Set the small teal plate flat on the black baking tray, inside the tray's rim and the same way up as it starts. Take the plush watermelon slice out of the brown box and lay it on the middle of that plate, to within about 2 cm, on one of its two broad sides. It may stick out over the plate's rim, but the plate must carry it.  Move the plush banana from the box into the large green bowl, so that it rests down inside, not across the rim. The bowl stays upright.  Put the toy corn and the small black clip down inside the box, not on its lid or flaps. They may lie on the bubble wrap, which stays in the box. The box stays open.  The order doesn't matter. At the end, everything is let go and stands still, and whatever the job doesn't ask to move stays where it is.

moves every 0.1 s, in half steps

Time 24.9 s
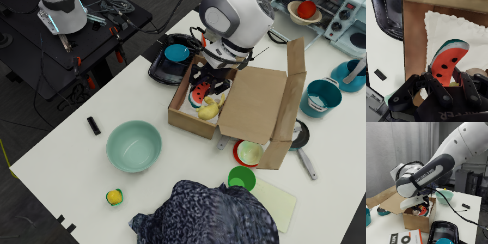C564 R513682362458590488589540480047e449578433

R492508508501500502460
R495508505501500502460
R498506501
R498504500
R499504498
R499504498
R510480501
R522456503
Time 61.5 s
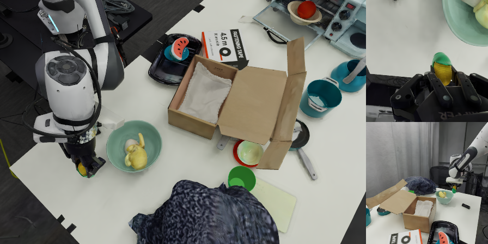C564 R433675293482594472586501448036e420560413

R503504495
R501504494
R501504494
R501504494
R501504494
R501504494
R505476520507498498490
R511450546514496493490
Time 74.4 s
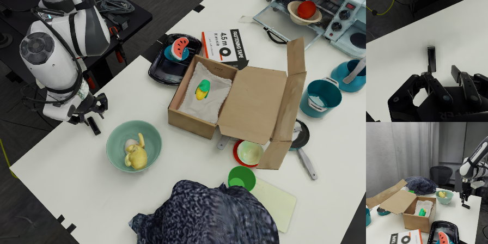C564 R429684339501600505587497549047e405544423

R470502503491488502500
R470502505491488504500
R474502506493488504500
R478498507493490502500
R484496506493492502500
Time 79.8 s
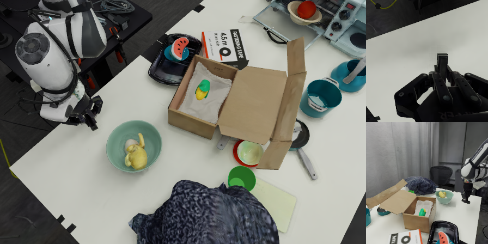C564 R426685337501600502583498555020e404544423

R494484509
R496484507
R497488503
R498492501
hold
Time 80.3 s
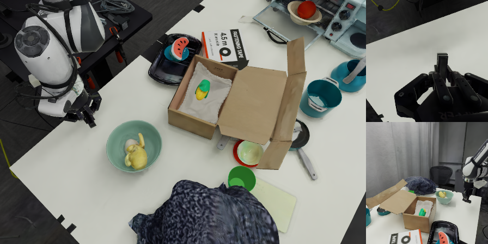C564 R425683339500600501584500554020e402542425

hold
R501504496
R501506496
R501504494
R501504494
R501504494
R501504496
R501506496
R501506496
R527490501500494500490
R553474503500488500490
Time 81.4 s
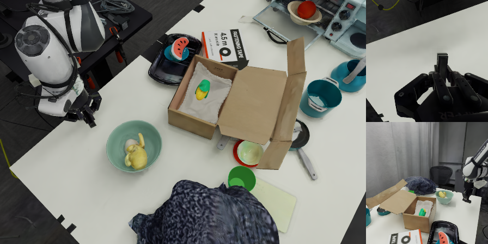C564 R426683339499600500583500556020e403542425

R561468505500488500490
R575456507500486498490
R576448511502486499490
R579440514504484499490
R557448512504488501490
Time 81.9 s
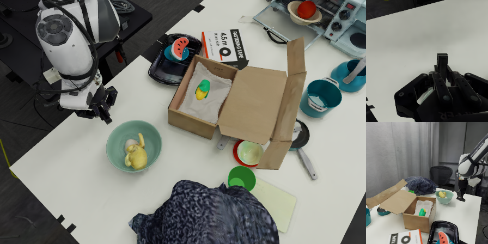C564 R440677339500600498577501564020e405541428

R559448513504488501490
R561448513506488501490
R573444514506486501490
R557452512504488501490
R561452511504488501490
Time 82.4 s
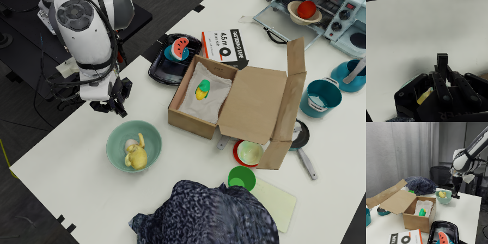C564 R453670341500600498571501570020e406541430

R563452514504486501490
R573448514506484501490
R557458512506488501490
R561460511504488501490
R566462508503486503490
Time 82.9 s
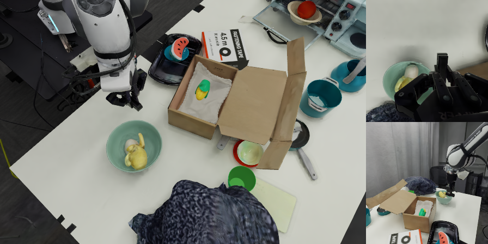C564 R465664343501600498565500576020e408541431

R578460510503484503490
R562470508505488503490
R566476507505488503490
R571482504505486503490
R585482505503484503490
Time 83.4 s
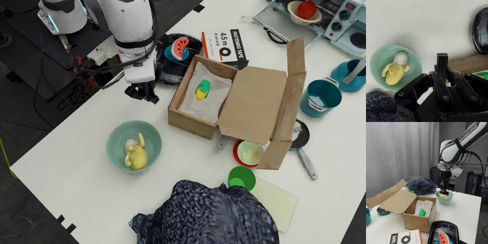C564 R478658345501600499558500581020e411542431

R567486503503486503490
R571492504503484505490
R576498503505484505490
R588502504505482505490
R568502501505486503490
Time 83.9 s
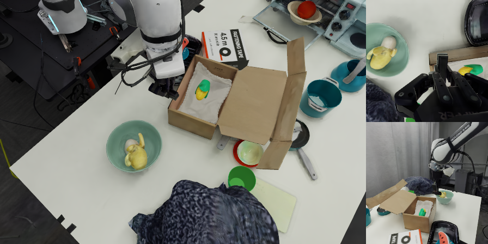C564 R492657347501600499551501586020e417546430

R572510500503484503490
R574516500503482503490
R586520503503480503490
R568516501505482503490
R566528500505484503490
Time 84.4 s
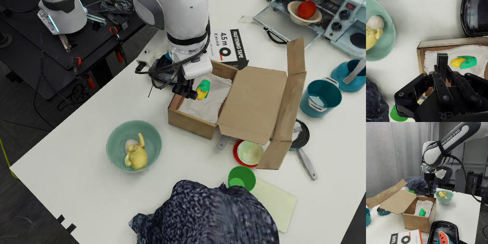C564 R505661349501600499544501590020e424552427

R566538498503486503490
R562540499503486503490
R548558498503490503490
R532566496503492503490
R518568492503494503490
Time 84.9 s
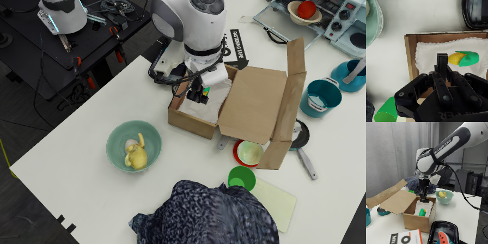C564 R513671350500600500540500592020e430559424

R515548489
R513538491
R513530491
R512526493
R510526494
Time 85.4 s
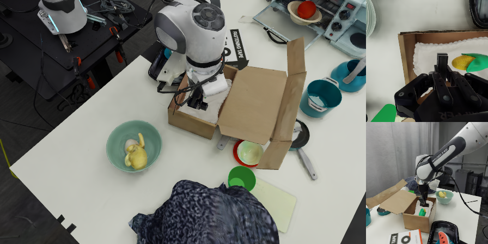C564 R514679349499600500540501592020e433564422

R510520494
R510518494
R510516494
R510516494
R510518494
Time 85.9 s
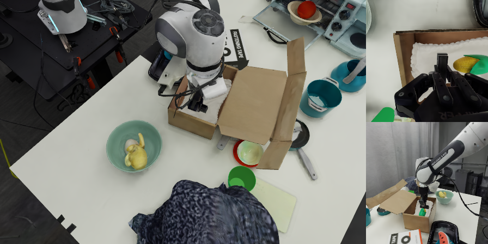C564 R514683349499600500539501592020e434565421

R510516494
R508510494
R508508494
R507508496502496499514
R507508496502496499514
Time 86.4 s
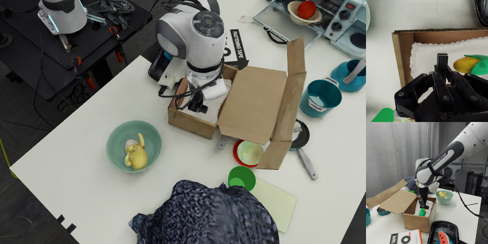C564 R514683349499600499539501592023e434566421

R507506496502496499514
R507508496502496499508
R502512499
R500510500
R500508500
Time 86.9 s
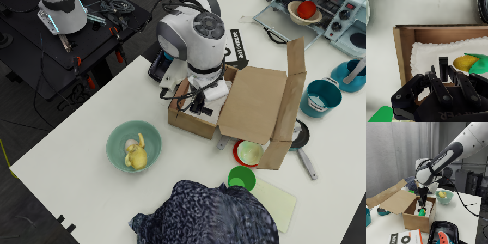C564 R515684348500600500537500593034e434567420

R500504502
R498502501
hold
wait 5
R498466501
R498430501
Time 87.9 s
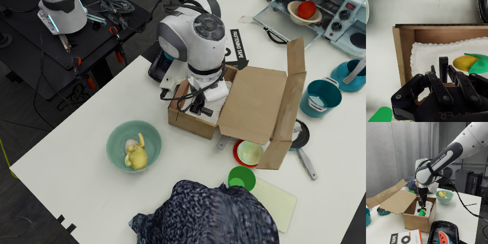C564 R515684348499600500537500593034e434566420

R500386502
R500346502
R499324506
R496360509
R491368510
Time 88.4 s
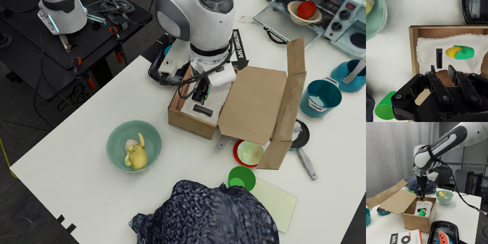C564 R516663347500600501538499593034e431561422

R489412510
R492442508
R492462508
R492472506
R492474506
R492472506
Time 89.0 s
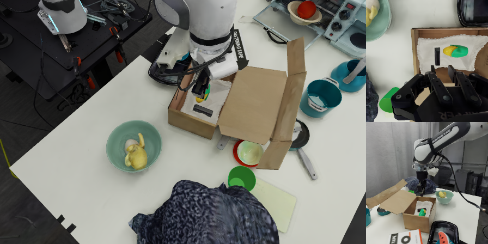C564 R516657348500600502538499593034e429558424

R492474506
R492478506
R492486506
R492496506
R493504504
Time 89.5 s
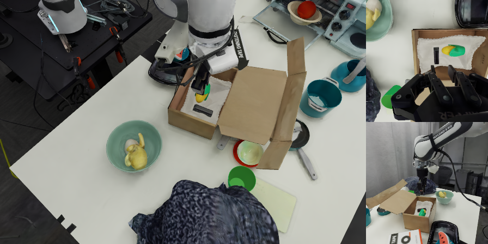C564 R515653348500600501537499593034e428557425

R496506501
R498506500
R501502496
R503500497
R505500495
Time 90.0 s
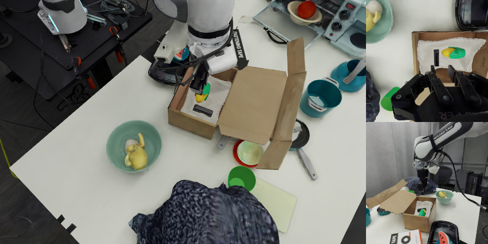C564 R514654349499600501537499593034e428556425

R505500497
R505500497
R505500497
hold
hold
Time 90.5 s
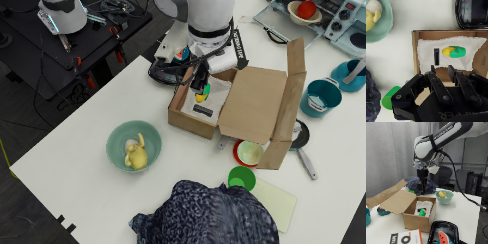C564 R515654349499600500538500593034e428556425

hold
hold
hold
hold
hold
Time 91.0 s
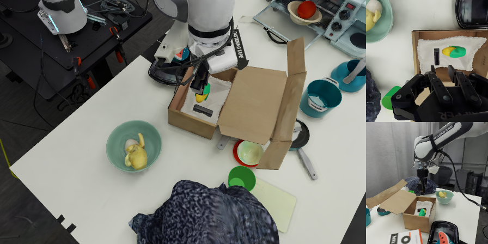C564 R515654349499600500538500593034e428556425

hold
hold
hold
hold
hold
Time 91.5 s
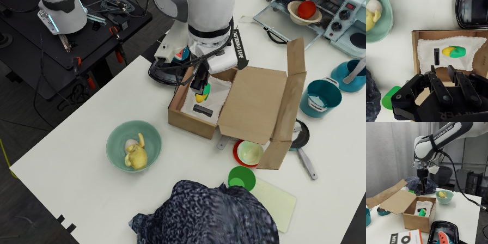C564 R515654349499600500538500593034e428556425

done
